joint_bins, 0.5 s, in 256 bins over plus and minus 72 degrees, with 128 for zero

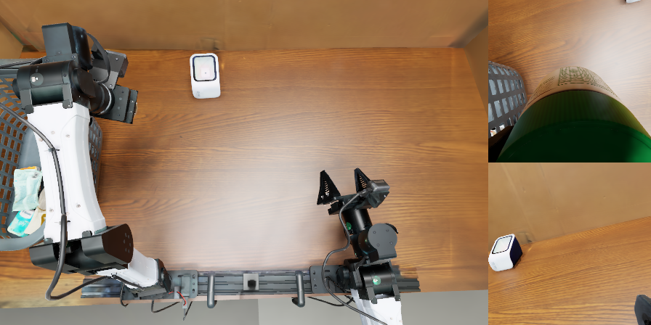R joints 5 2 0 -3 -4 18, 245 -217 181, 99 16 -6, 13 -93 -33, 99. L joints 9 101 118 -84 0 19, 383 299 301, 40 6 -92, -15 -98 -12, 67. Camera 37 40 896, 32 -3 -95, -3 -100 2

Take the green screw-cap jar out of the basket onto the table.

128 128 128 128 128 128 255 129 151 106 150 133 131 160
